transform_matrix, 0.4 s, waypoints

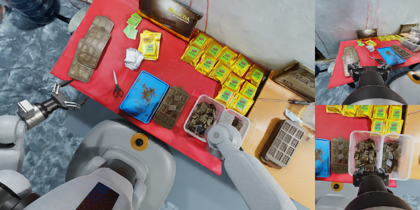R 400 -232 59, 0 0 -100, 9 -100 0, 36. L 296 330 122, 78 -22 -59, -27 -96 0, 102. Camera 355 -19 895, 6 3 -100, 50 -87 0
right matrix: 0.996 0.089 0.001 0.400 0.089 -0.996 -0.005 -0.232 0.000 0.005 -1.000 0.059; gripper: 0.036
left matrix: 0.567 -0.273 0.777 0.296 -0.161 -0.962 -0.221 0.330 0.808 0.001 -0.590 0.122; gripper: 0.102

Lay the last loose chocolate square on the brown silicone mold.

right matrix: 0.996 0.087 -0.001 0.400 0.087 -0.996 0.002 -0.231 0.000 -0.002 -1.000 0.066; gripper: 0.022
